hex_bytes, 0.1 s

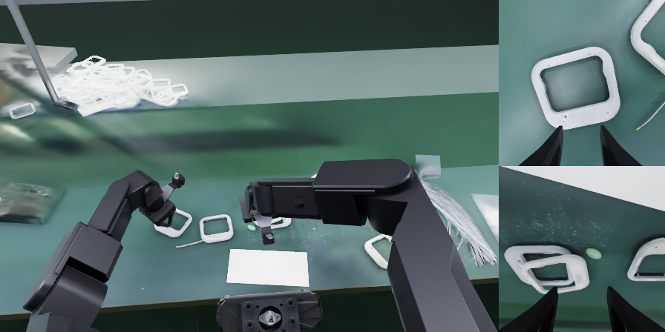R 17 786 619, -6 94 33, -98 0 -19, 46. L -248 805 620, 11 98 14, 76 1 -66, 35. Camera 858, -1 69 72, 100 1 0

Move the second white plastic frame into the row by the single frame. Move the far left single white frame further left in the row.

84473B7E0800800800804844853862845861728989
